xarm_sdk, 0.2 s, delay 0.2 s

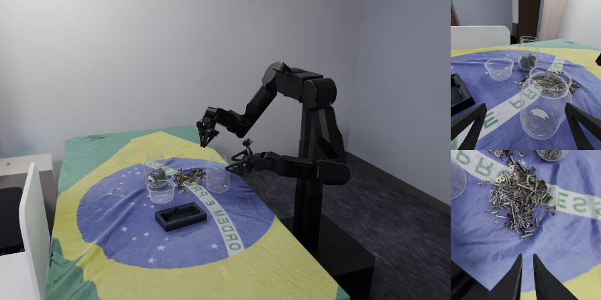R 445 -130 130, 41 25 -88, 62 -78 7, 13. L 420 203 154, 80 -57 -18, -57 -82 7, 99. Camera 985 1688 796, -32 -88 -34, -94 34 0
right.set_servo_cartesian([444.7, -129.6, 130.5, 175.6, -28.3, 40.5])
right.set_gripper_position(113)
left.set_servo_cartesian([419.9, 203.0, 154.4, 159.5, -78.7, -14.7])
left.set_gripper_position(842)

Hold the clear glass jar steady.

right.set_servo_cartesian([453.0, -112.1, 106.7, 179.1, -9.7, 53.3])
right.set_gripper_position(124)
left.set_servo_cartesian([426.5, 176.7, 149.1, 169.4, -84.3, -46.9])
